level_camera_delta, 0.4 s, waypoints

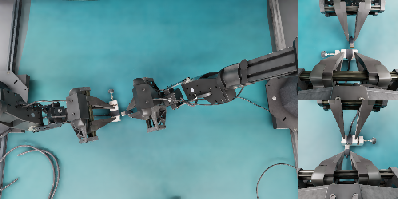R -60 643 92, -78 59 -20, -24 1 97, 13. L -117 638 86, 80 58 16, 20 0 -98, 26. Camera 673, 0 98 20, 100 0 0

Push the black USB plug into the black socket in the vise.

R495503503500501499487 L490516502501500507499
